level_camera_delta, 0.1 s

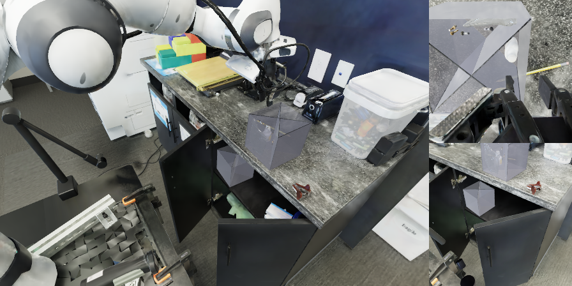R 179 412 673, 19 98 7, -51 4 86, 35. Camera 984, 0 67 74, 100 0 0

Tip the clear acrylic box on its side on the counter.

R543499422506500497499
